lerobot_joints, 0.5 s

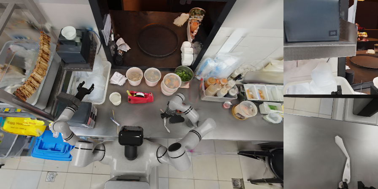R joints 40 77 -108 -99 -104 -102 39, 281 -229 44, -6 8 -100, -15 99 8, 25. L joints -7 -113 35 122 111 82 -150, 429 323 264, 94 -26 -23, -26 -97 2, 62. Camera -35 -42 1185, 40 0 -92, 3 -100 2
{"right_j1.pos": 39.5, "right_j2.pos": 77.1, "right_j3.pos": -107.5, "right_j4.pos": -99.3, "right_j5.pos": -104.1, "right_j6.pos": -102.4, "right_j7.pos": 38.8, "right_grip.pos": 40, "left_j1.pos": -7.2, "left_j2.pos": -113.3, "left_j3.pos": 35.3, "left_j4.pos": 122.3, "left_j5.pos": 111.4, "left_j6.pos": 82.1, "left_j7.pos": -150.1, "left_grip.pos": 100}

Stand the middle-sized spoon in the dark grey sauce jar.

{"right_j1.pos": 47.8, "right_j2.pos": 81.2, "right_j3.pos": -111.7, "right_j4.pos": -85.3, "right_j5.pos": -103.7, "right_j6.pos": -107.5, "right_j7.pos": 44.1, "right_grip.pos": 41, "left_j1.pos": -7.2, "left_j2.pos": -113.3, "left_j3.pos": 35.3, "left_j4.pos": 122.3, "left_j5.pos": 111.4, "left_j6.pos": 82.1, "left_j7.pos": -150.1, "left_grip.pos": 100}
